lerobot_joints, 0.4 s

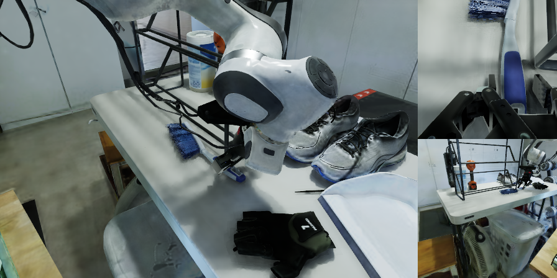R joints -20 32 -16 -100 41 105 38, 545 -214 18, 4 59 -81, 100 -6 0, 49. Camera 150 -590 437, 57 63 -53, 73 -68 -3
{"j1.pos": -19.7, "j2.pos": 31.7, "j3.pos": -16.2, "j4.pos": -100.2, "j5.pos": 40.7, "j6.pos": 104.7, "j7.pos": 37.7, "grip.pos": 55}

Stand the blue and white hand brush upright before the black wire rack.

{"j1.pos": -19.7, "j2.pos": 31.6, "j3.pos": -16.3, "j4.pos": -100.4, "j5.pos": 40.6, "j6.pos": 104.6, "j7.pos": 37.8, "grip.pos": 56}
